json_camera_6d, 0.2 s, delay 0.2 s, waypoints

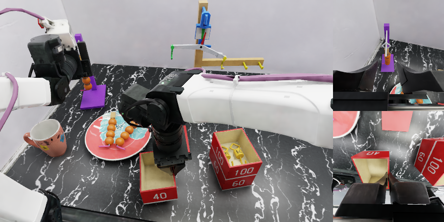R 15 140 523, 6 51 86, 99 -14 2, 4. L -285 -147 673, -15 -55 82, 99 -13 10, 61. Camera 552, -2 -73 -68
{"right": {"position": [0.015, 0.140, 0.523], "rotation": [-0.130, -0.849, 0.512, 0.990, -0.141, 0.018], "gripper": 0.004}, "left": {"position": [-0.285, -0.147, 0.673], "rotation": [-0.051, -0.826, -0.561, 0.987, -0.127, 0.097], "gripper": 0.061}}

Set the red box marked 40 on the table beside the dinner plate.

{"right": {"position": [-0.010, 0.162, 0.554], "rotation": [-0.054, -0.880, 0.471, 0.998, -0.059, 0.004], "gripper": 0.000}, "left": {"position": [-0.285, -0.147, 0.673], "rotation": [-0.037, -0.824, -0.566, 0.987, -0.117, 0.107], "gripper": 0.062}}
